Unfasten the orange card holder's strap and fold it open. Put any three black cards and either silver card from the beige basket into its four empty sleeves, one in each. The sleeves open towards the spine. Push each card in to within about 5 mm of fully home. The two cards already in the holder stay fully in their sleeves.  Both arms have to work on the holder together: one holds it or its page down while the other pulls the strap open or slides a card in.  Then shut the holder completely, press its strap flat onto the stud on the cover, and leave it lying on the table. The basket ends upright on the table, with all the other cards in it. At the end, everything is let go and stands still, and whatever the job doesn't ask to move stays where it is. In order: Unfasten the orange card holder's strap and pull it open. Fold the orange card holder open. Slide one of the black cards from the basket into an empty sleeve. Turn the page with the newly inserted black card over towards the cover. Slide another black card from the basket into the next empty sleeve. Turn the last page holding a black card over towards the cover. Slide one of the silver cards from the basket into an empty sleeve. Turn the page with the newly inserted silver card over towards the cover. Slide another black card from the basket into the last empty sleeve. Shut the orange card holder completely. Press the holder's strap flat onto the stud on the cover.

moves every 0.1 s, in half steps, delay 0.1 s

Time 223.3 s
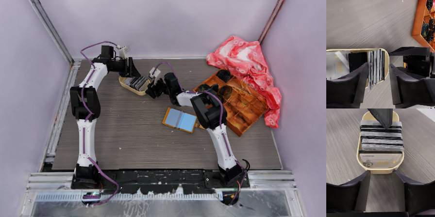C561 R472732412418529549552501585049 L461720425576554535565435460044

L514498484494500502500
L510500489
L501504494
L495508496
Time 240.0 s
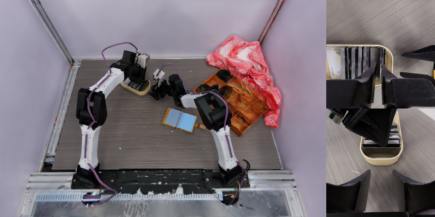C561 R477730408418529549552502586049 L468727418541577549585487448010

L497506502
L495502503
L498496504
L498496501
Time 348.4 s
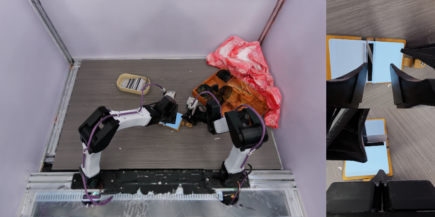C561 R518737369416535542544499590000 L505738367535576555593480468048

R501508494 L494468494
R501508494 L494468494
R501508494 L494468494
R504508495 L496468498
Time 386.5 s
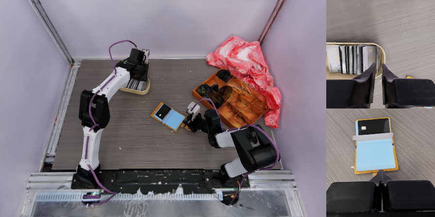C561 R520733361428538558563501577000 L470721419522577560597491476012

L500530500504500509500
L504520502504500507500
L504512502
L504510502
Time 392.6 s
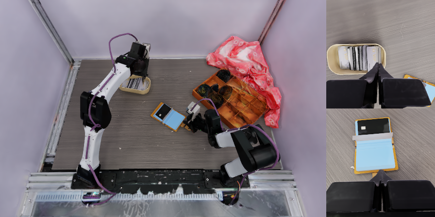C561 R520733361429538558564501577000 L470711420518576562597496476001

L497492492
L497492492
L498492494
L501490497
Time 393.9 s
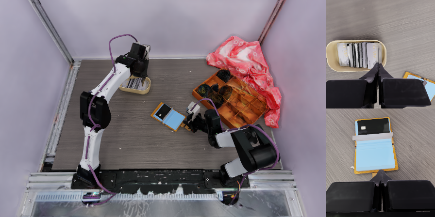C561 R520733361429538558564501577000 L470712416518579559597495476001

L544500450490512463500
L553502456492514458500
L554506458488516455500
L554508458488516455500
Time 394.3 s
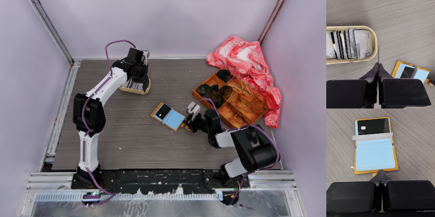C561 R520733361429538558564501577000 L474713406533579552594479473001

L554506458487516454500
L549504458487514454500
L545500459488514453500
R502504506 L546498461488514453500
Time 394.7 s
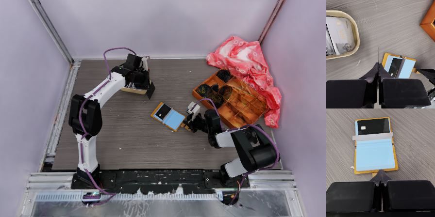C561 R520733361429538558564501577000 L480716398550576542587459471001

R500506512 L547498458487516451500
R500508519 L548496460487516451500
R496504524503496501500 L547498458487516451500
R494496530506494501500 L547500458487516451500
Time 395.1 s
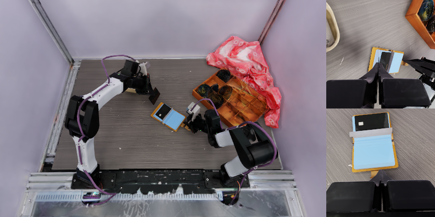C561 R521736361429540558564503577000 L485718390565568533576441472001

R494496530506494501500 L548500457487518451500
R494494523506494501500 L549500461487518451500
R490486518508494502500 L549502461489518450500
R489482517508494502500 L550508460489516454500
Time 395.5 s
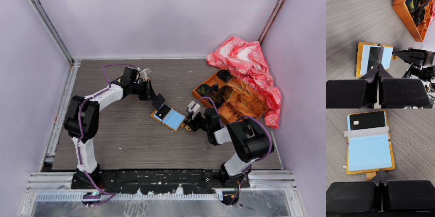C561 R522738363429541558564503577000 L491720383579556525561426474001

R490482514508494502500 L549518458490516459500
R490482514508494502500 L541516468494514468500
R490482514508494502500 L539524475496512476500
R492484513506496501500 L535536477497510485500
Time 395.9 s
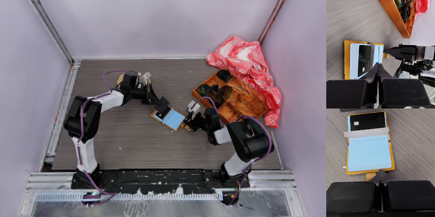C561 R521737364428540557563502577000 L494719379587544521549416475001

R494490509 L531548475496508491500
R498496504 L524550478494508494500
L519550481493508497500
L516548485494506499500
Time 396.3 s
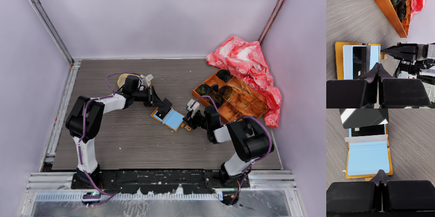C561 R520735365428538557562501578000 L497721378589541521546415474001

L516550480494506499500
L516554477494506499500
L516556477493506500500
L515556483496506500500
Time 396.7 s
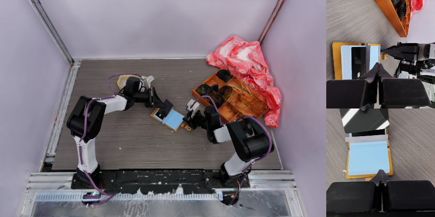C561 R520735365427538557562501578000 L499723376589540520545415473001

L512550485496504500500
L508546487496504500500
L507542488494504502500
L506540491494504502500
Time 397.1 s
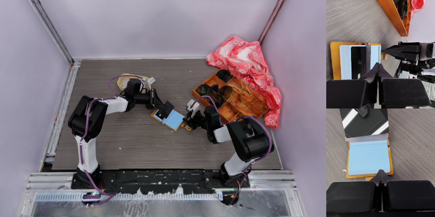C561 R520736365428539557562501578000 L499724376590540520544414473001

L506542491494504502500
L506542491494504502500
L505536490494504502500
L503520491
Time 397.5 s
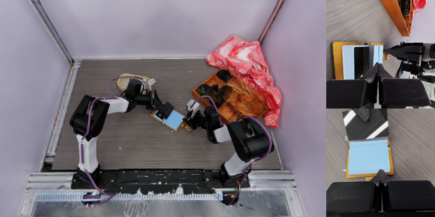C561 R520736365428539557562502578000 L500729375589542518545414475001

L502502496
L502494499
L501496497
L501496497
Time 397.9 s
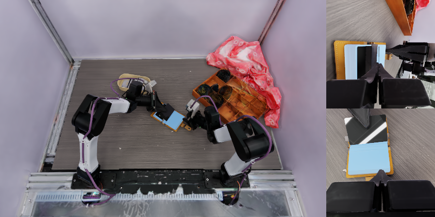C561 R520736365428539557562502578000 L500730375589541518545414475001

hold
hold
hold
hold
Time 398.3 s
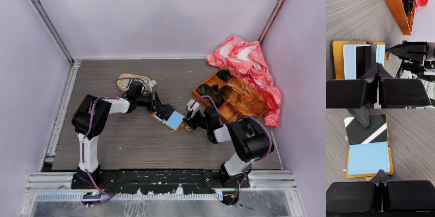C561 R520736365428539557562502578000 L500729374590541517544414474001

R500504500 L497506499500502500500
R498510501 L497512499500504500500
R498514501 L497518499500506500500
R498518501 L497522502
R498514501 L498522504
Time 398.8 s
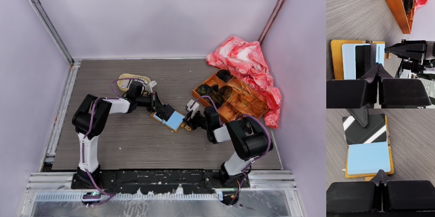C561 R520737365428539557562502578000 L500731373590541515543413475001

R499512498 L497516507
R500514496 L497512509
R501514494 L497508509
R502514492 L497506509
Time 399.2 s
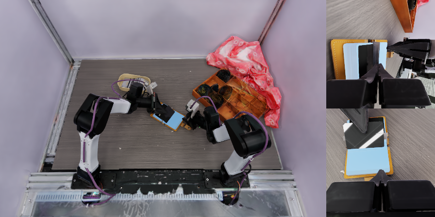C561 R520737366427537557562501578000 L500732373590541514543413475001

R502514492 L497506509
R502514492 L497506509
R502514492 L497504507
R503514491 L499502506
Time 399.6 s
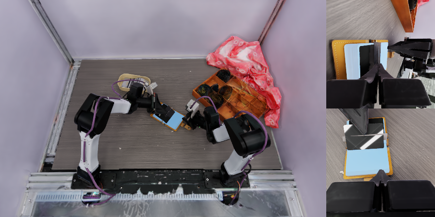C561 R520737367427537558562500578000 L500734373590541514543414474001

R502514489 L500496504
R502514489 L500496504
R502512489 L500496504
R505512490 L500496504
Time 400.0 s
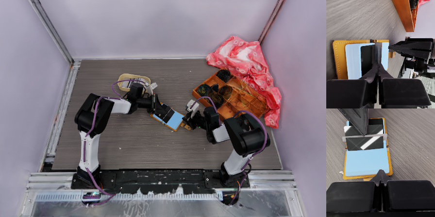C561 R520737367427536558562500578000 L500734373590541514543414473001

R503512491 L500496504
R503512491 L500496504
R503512491
R503512491
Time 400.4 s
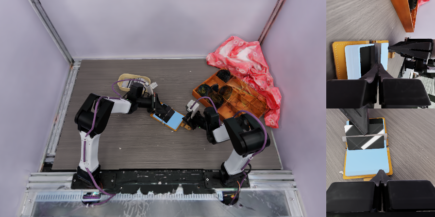C561 R520737367427536558562500578000 L500733374590541514543414473001

R503512491
R503512491
R502510492
R503510493
R501508494
R501508494
R501508494
R501508494
R501508494
R501506494
R501508494
R501506494
R501508494
R502506496
R502506496 L500502500
R502506496 L498504501
R500506496 L498506501
R500506496 L498508501
R500506496 L499510498
R502506496 L499508498
R502506496 L500506500
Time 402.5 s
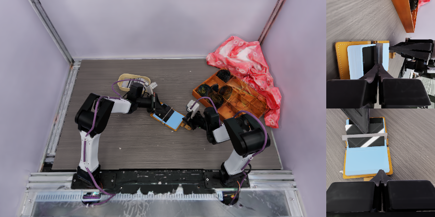C561 R520737366427536558562500578000 L500734374590541514543414473001

R502506496 L500504500
R500506496 L500504500
R500506496 L500504500
R500506496
R502506496
R502506496
R502506496
R500506496
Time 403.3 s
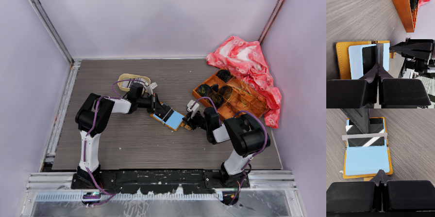C561 R520737366427537558562500578000 L500734374590541514543414473001

R500506496
R500506496
R502506496
R502506496
R501506497 L502502496
R500506496 L504502495
R500506496 L506502494
R502506496 L507502493
R502506496 L508502490
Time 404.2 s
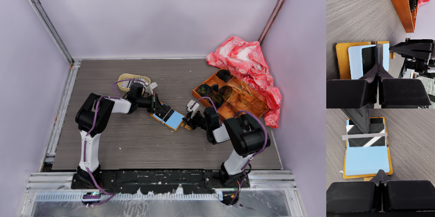C561 R520737366427537558562500578000 L500734374591540514543414472001

R501506497 L508502490
R500506496 L508504490
R500506496 L508504490
R502506496 L506504491
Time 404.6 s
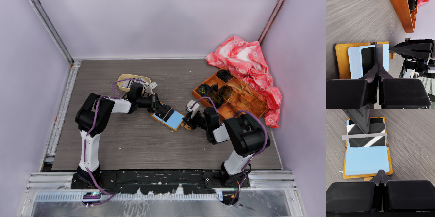C561 R520737366427537558562500578000 L500734374591540514542414472001

R502506496 L506504491
R502506496 L508504490
R500506496 L506504491
R500506496 L504502495
R500506496
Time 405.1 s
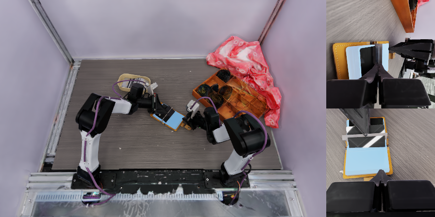C561 R520737366427537558562500578000 L501734373590540514543414473001

R501506497
R501506497
R501506497
R501506497
R502506496
R502506496 L501500497499500498500
R501506497 L502500496498500497500
R500506496 L504502495495500496500
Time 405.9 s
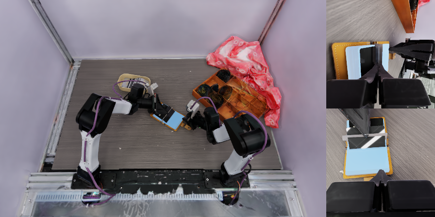C561 R520737366427537558562500578000 L501735373590540515543414473001

R500506496 L507502493494500494500
R502508496 L507502493494500494500
R502508496 L509502492493500493500
R501506497 L507502496496500493500
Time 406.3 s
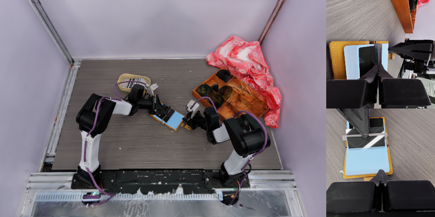C561 R520737366427537558562500578000 L502735372591539515542413475001

R500506496 L503502498497502495500
R500506496
R501506497
R501506497
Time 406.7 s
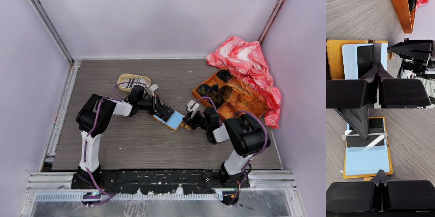C561 R520737366427537558562500578000 L502735372591539515541412476001

R502506496
R501506497
R501506497
R500506496
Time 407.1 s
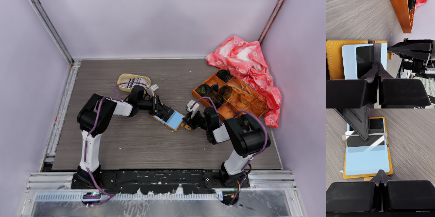C561 R520737366427537558562500578000 L503735372592537514540412476001

R501506497
R501506497
R501506497
R501506497
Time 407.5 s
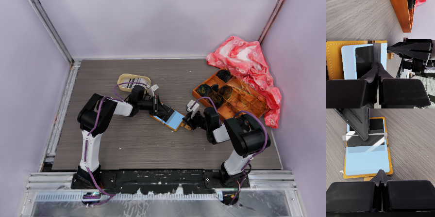C561 R520737366427537558562500578000 L503735372592537513539411476001

R501506497 L503500501498500497500
R501506497 L504502500497500495500
R501506497 L506502498496500493500
R501506497 L506502498495498492500
R501506497 L505504497495498492500
R501506497 L505504497493498490500
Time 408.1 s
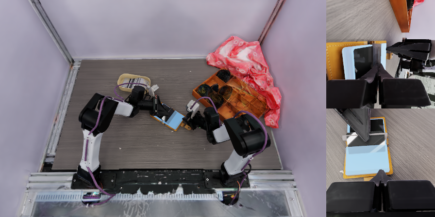C561 R520737366427537558562500578000 L504735371593534512536409479001

R501506497 L503502498496498493500
R501508497 L503502498
R501508497 L503502498
R501506497 L503504498
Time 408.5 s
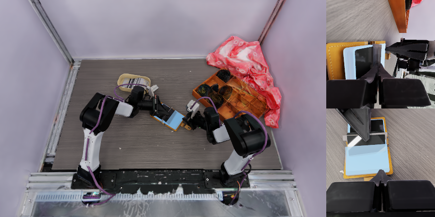C561 R520737366427537558562500578000 L504735372594533511534408481001

R501506497 L503504498
R501508497 L503504498
R501508497 L502504496
R501508497 L503504498
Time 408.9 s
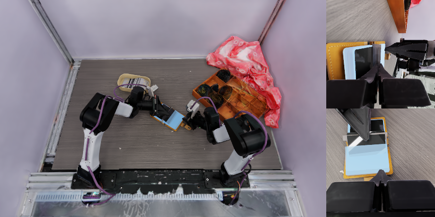C561 R520737366427537558562500578000 L504735372594531512533408480001

R501508497 L503504498
R501508497 L503504498
R501508497 L503506498
R501508497 L503506498
R501508497 L503504498
R501508497 L503502498500498504507
R501508497 L503500498503498505507
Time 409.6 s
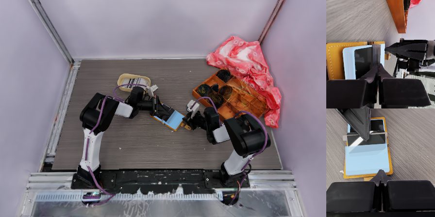C561 R520737366427537558562500578000 L504735372594531512533408480001

R501508497 L502496496505498508509
R501508497 L504494495507500510508
R501508497 L504494495511500517512
R501508497 L500496496511500521507
